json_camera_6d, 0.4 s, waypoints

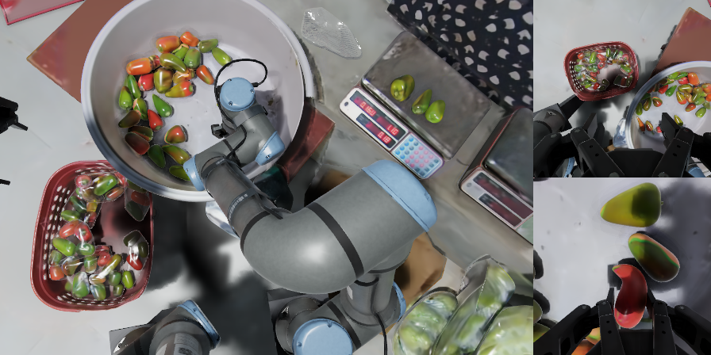R -91 -127 1114, -9 18 98, 98 -18 12, 44. L -420 -38 622, -7 15 99, 20 -97 16, 88. Camera 1290, 9 -18 -98
{"right": {"position": [-0.091, -0.127, 1.114], "rotation": [-0.201, -0.967, 0.154, 0.975, -0.183, 0.124], "gripper": 0.044}, "left": {"position": [-0.420, -0.038, 0.622], "rotation": [-0.976, -0.214, -0.040, 0.205, -0.965, 0.162], "gripper": 0.088}}

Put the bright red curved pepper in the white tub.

{"right": {"position": [-0.091, -0.126, 1.119], "rotation": [-0.202, -0.967, 0.155, 0.975, -0.184, 0.124], "gripper": 0.062}, "left": {"position": [-0.420, -0.038, 0.622], "rotation": [-0.976, -0.212, -0.040, 0.203, -0.966, 0.162], "gripper": 0.087}}
